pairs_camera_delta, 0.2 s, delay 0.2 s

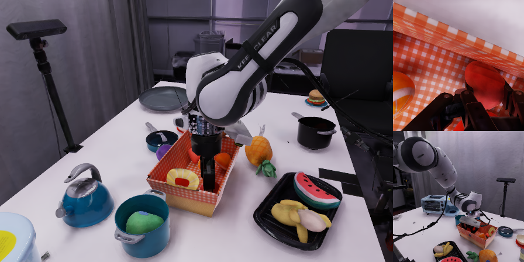R 30 158 687, 4 95 32, 3 32 -95, 36. Camera 511, 0 -87 -50

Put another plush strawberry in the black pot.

position x=+2 y=-2 z=-1 rotation rx=-0.5 ry=+0.4 rz=+0.2 grip=-36
